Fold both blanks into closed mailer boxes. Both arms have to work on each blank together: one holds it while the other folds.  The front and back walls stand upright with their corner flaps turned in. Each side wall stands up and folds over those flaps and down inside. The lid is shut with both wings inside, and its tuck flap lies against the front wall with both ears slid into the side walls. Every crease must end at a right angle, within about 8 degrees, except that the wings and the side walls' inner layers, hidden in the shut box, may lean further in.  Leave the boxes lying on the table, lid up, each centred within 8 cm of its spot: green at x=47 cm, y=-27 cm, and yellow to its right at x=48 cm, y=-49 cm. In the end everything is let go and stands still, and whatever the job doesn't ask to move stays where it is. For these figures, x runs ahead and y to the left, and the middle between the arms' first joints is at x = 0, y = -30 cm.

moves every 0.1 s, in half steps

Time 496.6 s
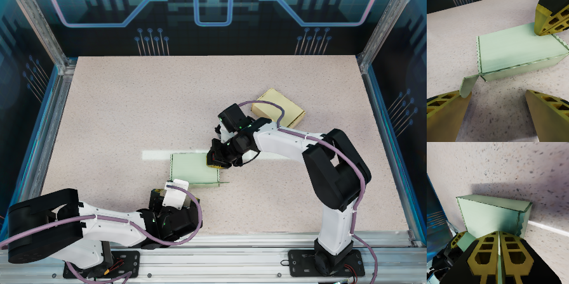C560 R498727362443582499582557502000 L473731342509559580597512480085

R500508497 L500498503501480493500
R500508497 L500500503501482493500
R500508497 L501500501501486496500
R501508499 L499502501501488499500
R501508499 L499500501503492500500
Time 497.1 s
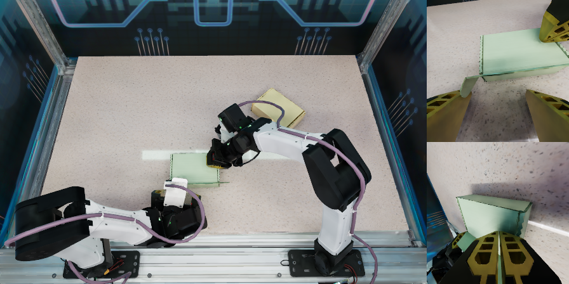C560 R498727362443582499582557502000 L474731342505559581599506490085

R500508497 L499500501501494501500
R500508497
R500508497
R501508499
R501508499
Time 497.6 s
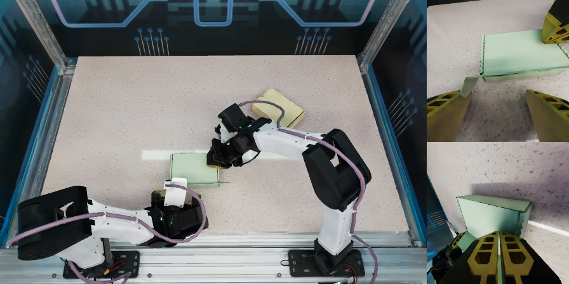C560 R498727362443582499582557502000 L474731342503559581600506492085

R500508497
R500508497
R500508497
R501508499
R501508499
R501508499
R500508497
R500508497 L487498499501496499495
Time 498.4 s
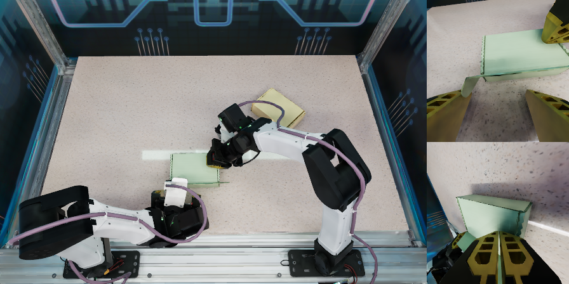C560 R498727362443582499582557502000 L473731342502558581599507492084

R500508497 L476498499501492496495
R501508499 L467496499500490494494
R501508499 L465496499500490494494
R500508497 L460498500500490494494
R500508497 L456504499499490499494
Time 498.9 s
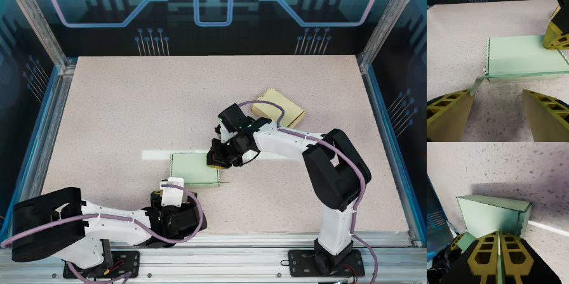C560 R498727362443582499582557502000 L472729342502557582600502496074

R500508497 L460508500499492501494
R501508499 L462508502500490500494
R501508499 L459508502499488499494
R501508499 L459506502500488497494
R500508497 L462504502499490499494
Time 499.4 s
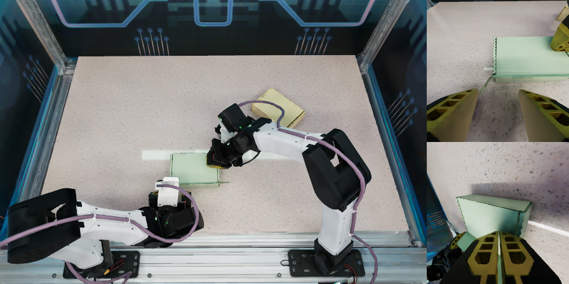C560 R498727362443582499582557502000 L469729342500558582600500500062

R500508497 L469506500500492500494
R500508497 L472508500499494501494
R500508497 L475508500500496503494
R501508499 L475508500500496503494
R501508499 L479506502499496501494
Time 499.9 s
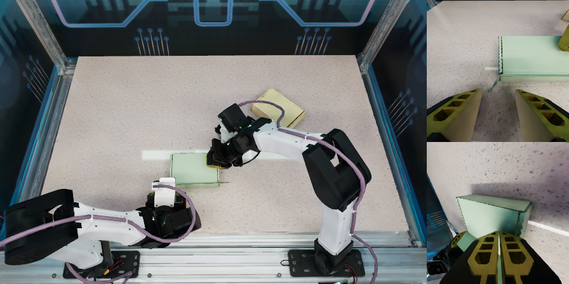C560 R498727362443582499582557502000 L466730342498558582600501502051

R501508499 L489502503500498500494
R500508497 L496500501500498500494
R500508497 L499502499500500500494
R500508497 L501500499500500500494
R500508497 L501500499500500500494
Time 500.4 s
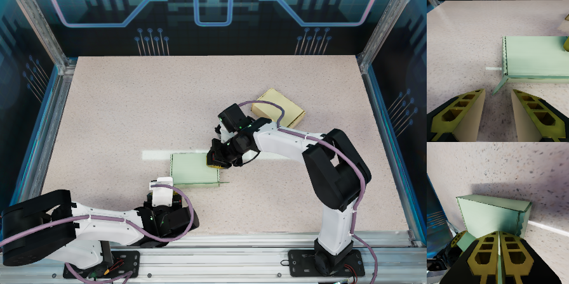C560 R498727362443582499582557502000 L465730342497558582600501503040

R501508499 L501500499500502500494
R501508499 L501500499500502500494
R501508499 L501500499500502500494
R500508497 L501500499500502500494
R500508497 L503500500500502500494
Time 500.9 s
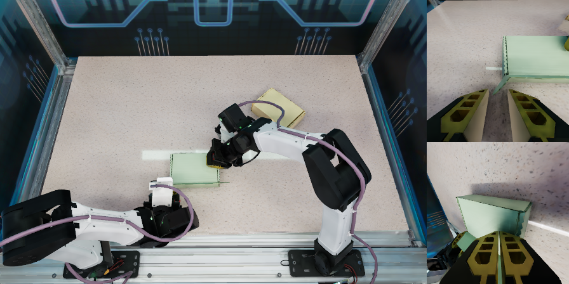C560 R498727362443582499582557502000 L465730342497558581600501503030

R500508497 L503500500500500500494
R500508497
R500508497
R501508499
R501508499
R501508499 L504498501
R500508497 L507498501
R500508497 L510500501
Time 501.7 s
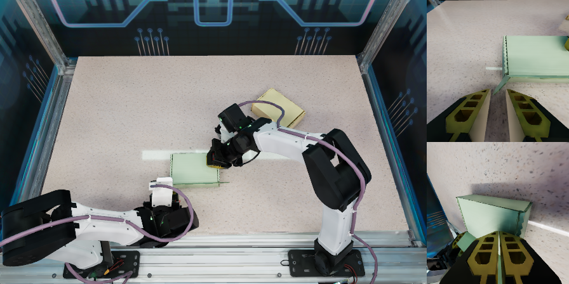C560 R498727362443582499582557502000 L465730342497558581600501503025

R500508497 L513500501
R501508499 L516498501
R501508499 L518494501
R501508499 L520492500
R500508497 L518494498
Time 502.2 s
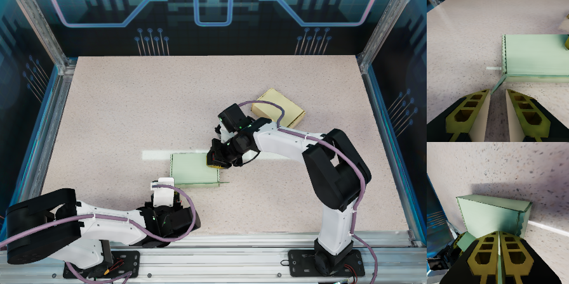C560 R498727362443582499582557502000 L466731342497558581600501503025

R500508497 L518496498
R500508497 L517496500
R500508497 L517494500
R501508499 L516494501
R501508499 L517494500
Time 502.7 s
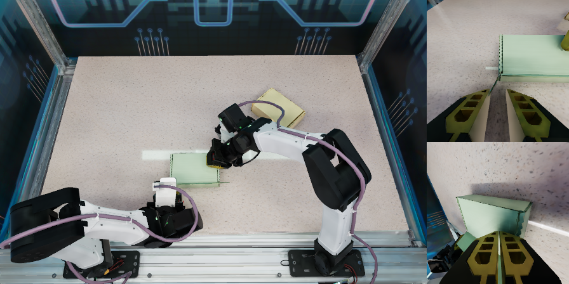C560 R498727362443582499582557502000 L467731342497558581600501503025

R501508499 L514496500
R500508497 L514496500
R500508497 L514496500
R500508497 L513496501
R501508499 L511494500
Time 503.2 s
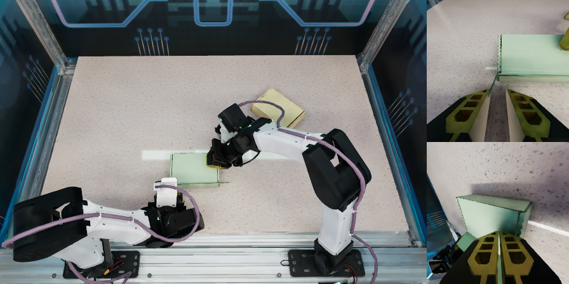C560 R498727362443582499582557502000 L468731342497558581600501504025

R501508499 L511494500
R501508499 L511494500
R500508497 L508496500
R500508497
R500508497
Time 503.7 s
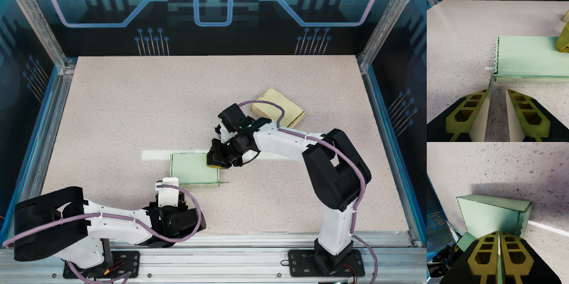C560 R498727362443582499582557502000 L469730342497558582600500503025

R500508497
R501508499
R501508499
R501508499
R500508497
R500508497
R500508497 L503500500
R501508499
R501508499 L503500500
R500508497 L503500500
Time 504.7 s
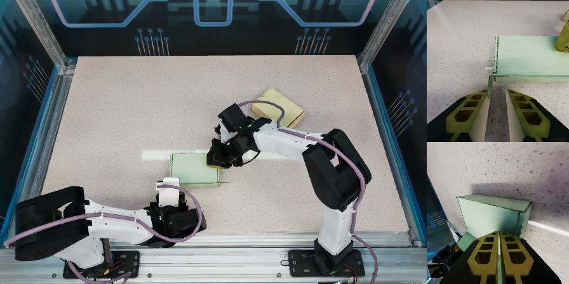C560 R498727362443582499582557502000 L469730342497558582600500503025

R500508497
R500508497 L504500499
R501508499
R501508499 L503500500
R501508499
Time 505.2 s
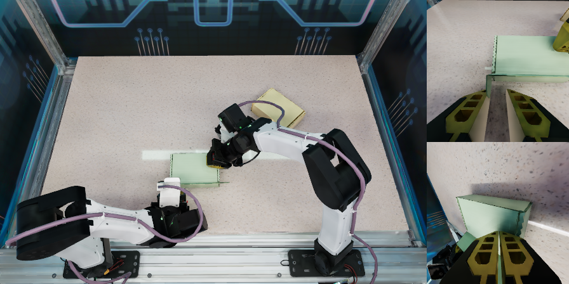C560 R498727362443582499582557502000 L470730342497558582600500503025

R500508497 L501500501
R500508497
R500508497 L501500501
R500508497
R501508499
R501508499
R501508499
R500508497
R500508497
R500508497
R500508497
R501508499
R501508499
R501508499
R500508497
R500508497
R500508497 L492502500
R500508497 L483502497
R500508497 L484500482
R501508499 L485496463
R501508499 L491496449501502501505
R501508499 L497494443503500500505
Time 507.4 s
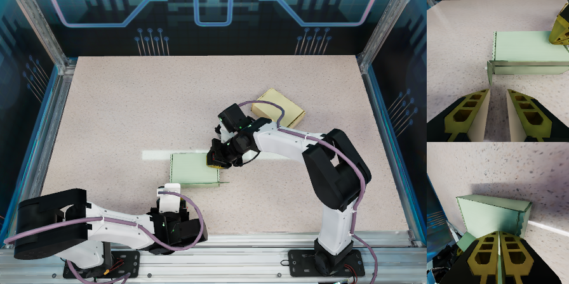C560 R498727362443582499582557502000 L471730337499558582600501501028

R500508497 L525492463506496497524
R500508497 L551494483507494499521
R500508497 L547498495507492501511
R500508497 L554498502506496500520
R501508499 L558498506506498503520
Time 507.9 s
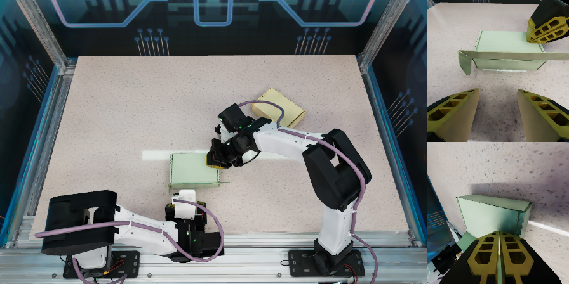C560 R498727362443582499582557502000 L481729334498555583600499503059

R501508499 L561498509506498503511
R501508499 L568500516504500504516
R500508497 L567500523504500504516
R500508497 L560502525504500507508
R500508497 L551508531504490501500
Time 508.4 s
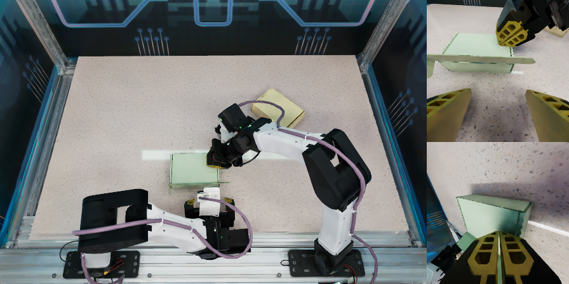C560 R498727362443582499582557502000 L497729336499553585600497503085

R500508497 L539512532504484499500
R501508499 L527516529503480497500
R501508499 L509512523501482499500
R501508499 L499506521500476494500
R500508497 L492500523499472493500
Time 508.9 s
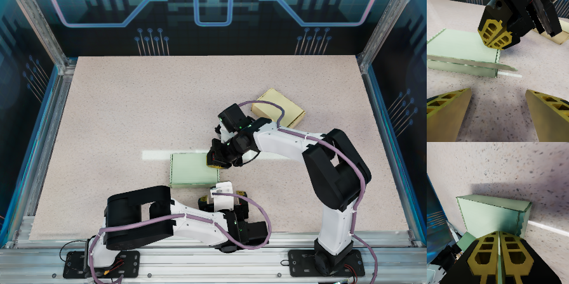C560 R498727362443582499582557502000 L507730341493552585599490514085

R500508497 L490500521499472493500
R500508497 L479502516500472494500
R501508499 L470506510499470496500
R500508497 L468508510497474497500
R500508497 L466508512496478499500
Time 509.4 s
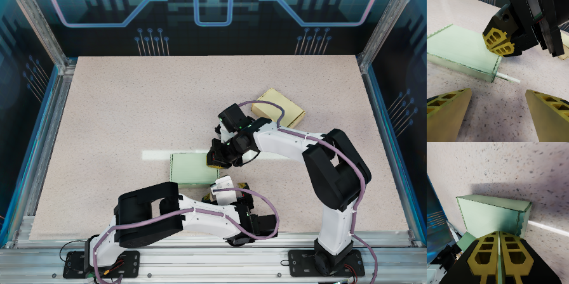C560 R498727362443582499582557502000 L508729344486552584594482527085

R500508497 L463506512497486503500
R501508499 L465506510496490504500
R501508499 L472506506494494506500
R501508499 L475506503496496507500
R500508497 L477506500496498507500
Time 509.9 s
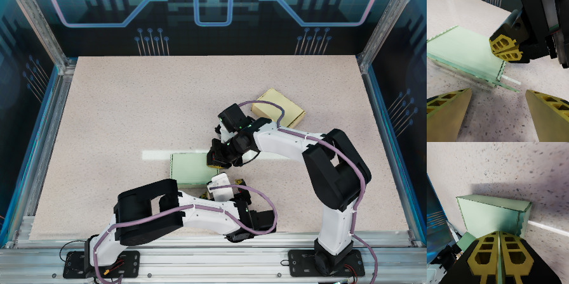C560 R498727362443582499582557502000 L505729345482552583592480533085

R500508497 L477506500496498507500
R500508497 L477506500496498507500
R501508499 L477506500496498507500
R501508499 L479506499496498507500
R500508497 L482506499494498506500
R500508497 L489502497
R500508497 L494502497
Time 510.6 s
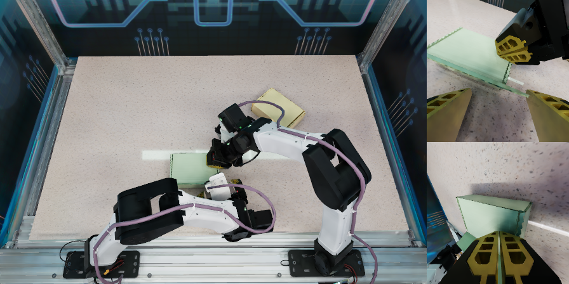C560 R498727362443582499582557502000 L502730346479552583593484534085

R501508499
R501508499
R501508499 L501496499
R500508497 L501496499
R500508497 L503496500
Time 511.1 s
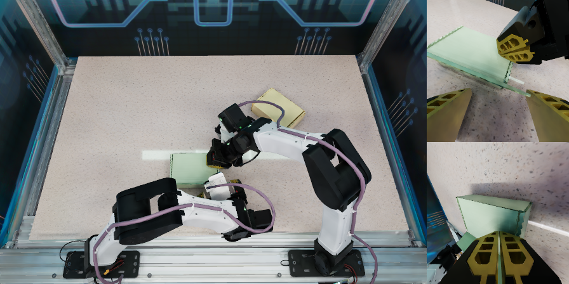C560 R498727362443582499582557502000 L502730345479554582593484534085

R500508497
R500508497
R501508499
R501508499 L499500501
R501508499 L494498503
R500508497 L493498501
R500508497 L493498501
R500508497
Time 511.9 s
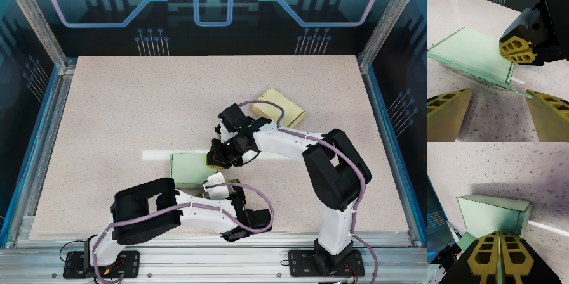C560 R498727362443582499582557502000 L501730345479554581592484535085

R500508497 L499500501
R501508499
R501508499
R501508499
R500508497
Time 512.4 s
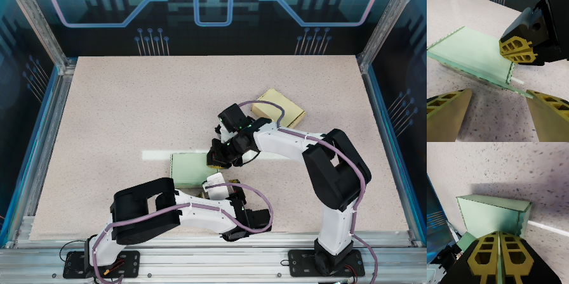C560 R498727362443582499582557502000 L501730345480554581592483534085

R500508497
R500508497
R500508497
R500508497
R501508499
R501508499
R501508499
R500508497
R500508497
R500508497 L497500500
R500508497 L496500499
R501508499 L496502496
R501508499 L496502496
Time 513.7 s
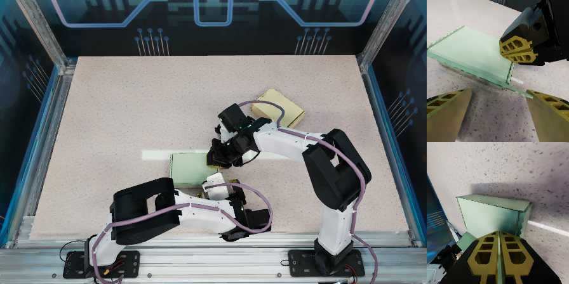C560 R498727362443582499582557502000 L501730345480554582592482534085

R500508497 L496504493
R500508497 L494504492
R500508497 L494506489
R501508499 L493506487
R501508499 L493506487
R500508497 L494508486
R500508497 L494506486
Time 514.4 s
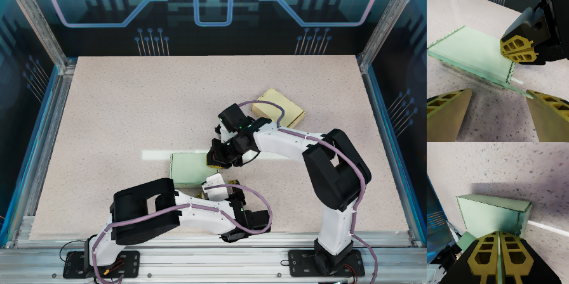C560 R498727362443582499582557502000 L501730345480554582592482534085

R500508497 L494506489
R500508500 L494506489
R500508497 L494506489
R500508497 L493506490
R500508497 L493504493
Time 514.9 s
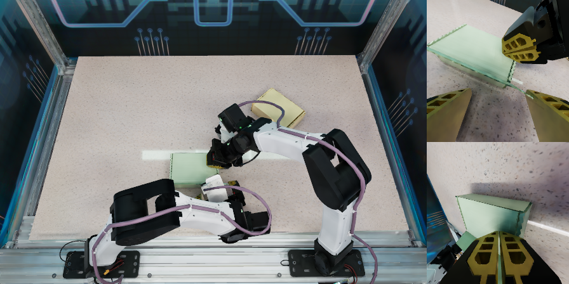C560 R498727362443582499582557502000 L501730344480554582592482534085

R501508499 L494504494
R500508500 L497502497
R499508499 L508502500
R499508499 L513502501
R499508499 L513502501
R500508497 L513502501
R499508499 L513502501
R499508499 L516502498499514501495
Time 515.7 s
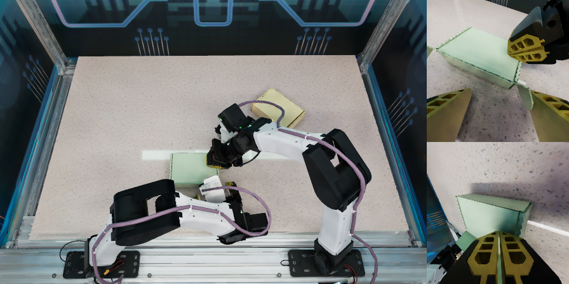C560 R498727362443582499582557502000 L498730344478553581592485535085

R500508500 L518502496497526509495
R500508500 L523502494494538514494
R500508500 L530494495493542516494
R499508499 L535484498496534507494
R500508497 L538484498496528504494
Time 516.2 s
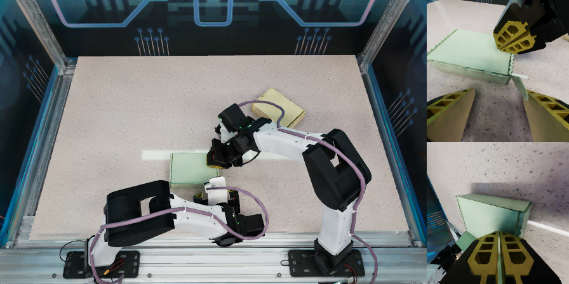C560 R498727362443582499582557502000 L501732344487554583598496518073

R499508499 L534490497493526504494
R499508499 L530494495493524504494
R499508499 L530494495492522503494
R499508499 L531492497492518500494
R500508500 L528492497491514497494
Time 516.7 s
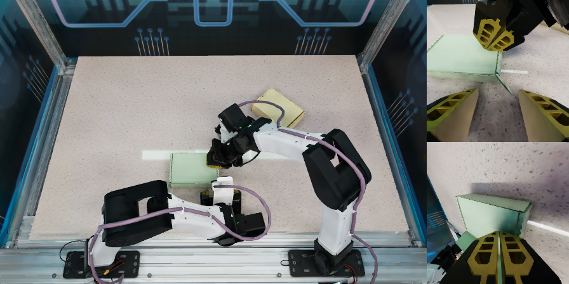C560 R498727362443582499582557502000 L504732344492555583600503507062

R499508499 L523490497494510494494
R499508499 L521488498494508492494
R499508499 L518488498496506490494
R500508500 L518488498496504490494
R500508500 L516486498497502489494
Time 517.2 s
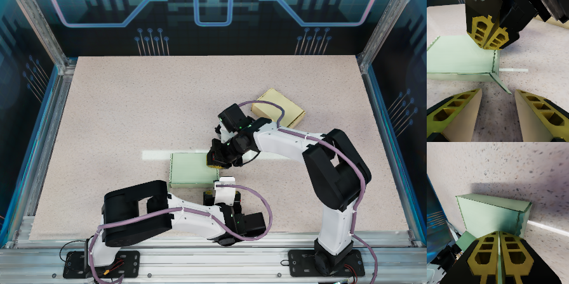C560 R498727362443582499582557502000 L505732344493556582600506504052

R499508499 L516486498497502489494
R500508497 L514488500498502490494
R499508499 L510492501499502493494
R499508499 L506498500499500496494
R499508499 L500502500499500499494
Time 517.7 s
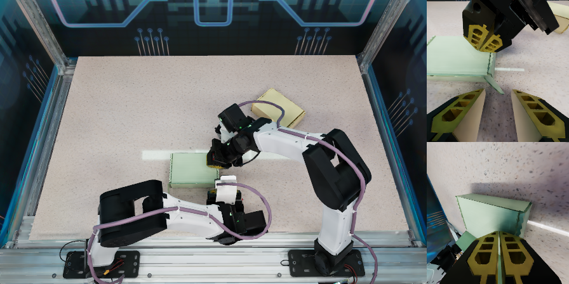C560 R498727362443582499582557502000 L507730343497558582600501503040

R499508499 L497504500500500500494
R500508500 L497502500500500500494
R500508500 L497502500500500503494
R500508500 L494502500500500503494
R500508497 L494502500500500503494
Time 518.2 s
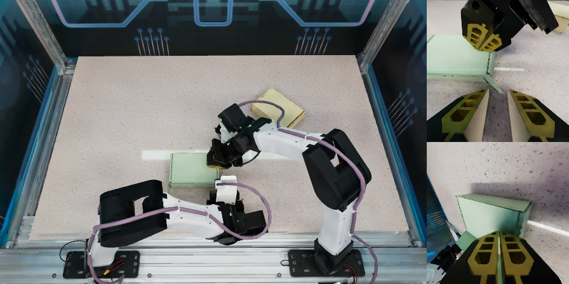C560 R498727362443582499582557502000 L507731343498558582600500503029

R499508499 L496502499500500503494
R499508499
R499508499
R499508499
R499508499
R500508500 L496500501
R500508500 L493500501
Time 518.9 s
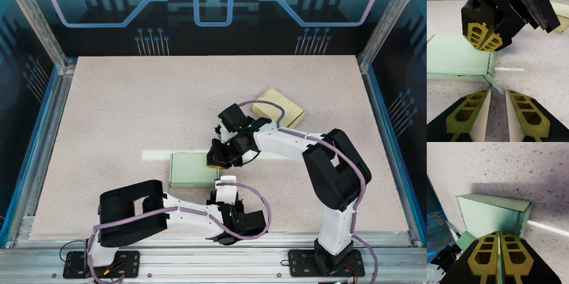C560 R498727362443582499582557502000 L507731343497558581600501503024

R499508499 L490500502
R499508499 L492498500
R499508499 L492496500
R500508497 L493496499
R499508499 L493496499
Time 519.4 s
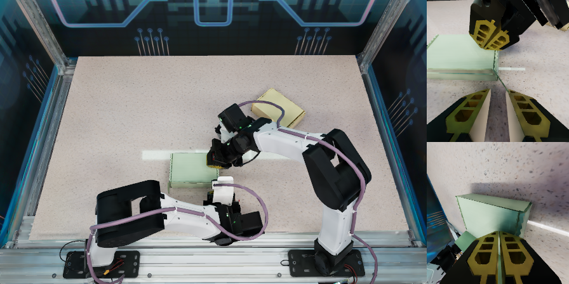C560 R498727362443582499582557502000 L505731343497558581600502502024

R500508500 L493498499
R500508500 L494498500
R499508499 L497498500
R499508499 L499496501
R499508499 L500496500
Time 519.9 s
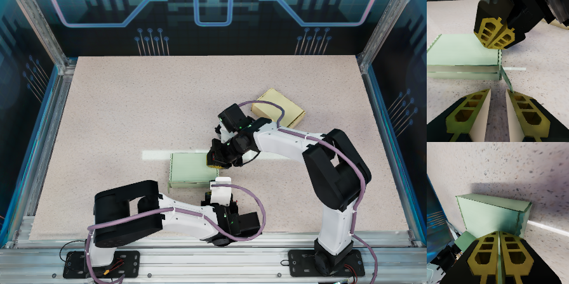C560 R498727362443582499582557502000 L503731343496558581600503502024

R500508500 L497496500
R499508499 L499496501
R499508499 L499496501
R499508499
R499508499 L501496501
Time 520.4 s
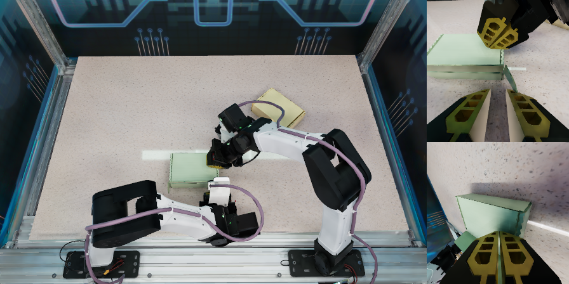C560 R498727362443582499582557502000 L502731342497558581600503502024

R500508500
R500508500
R499508499
R499508499
R499508499
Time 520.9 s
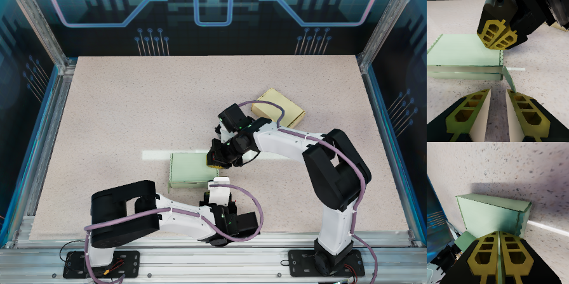C560 R498727362443582499582557502000 L502731343497558581600501502024

R500508500
R499508499
R499508499
R499508499
R500508500
R499508499
R499508499
R499508499
R500508500
R500508500 L500504497
R499508499 L504510493
R499508499 L513508493500500500510
R499508499 L518508493500498500510
R499508499 L518508493500498500506
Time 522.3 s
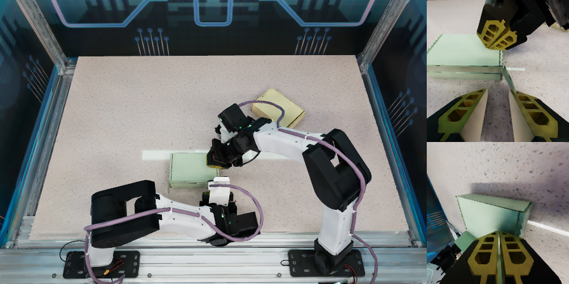C560 R498727362443582499582557502000 L502731343498558581600501502034

R499508499 L521502498
R499508499 L513502501
R500508500 L507502504
R500508500 L504498507
R500508500 L503498506
R499508499 L501496507
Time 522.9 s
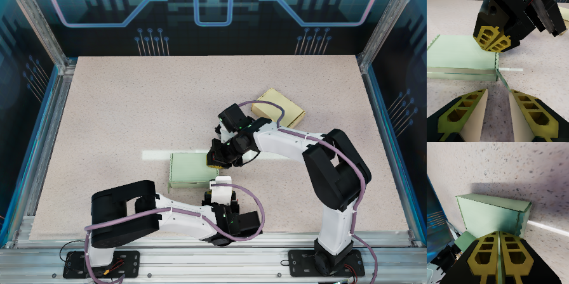C560 R498727362443582499582557502000 L504730343499558582600499502034

R499508499 L501496507
R499508499 L503496506
R499508499 L503496506
R499508499 L503496506
R499508499 L501498504
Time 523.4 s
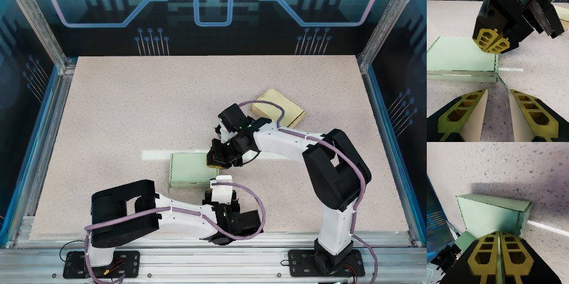C560 R498727362443582499582557502000 L505729343499558582600499502034

R500508500
R500508500
R499508499 L499504499
R499508499 L500504500
R499508499 L500504500
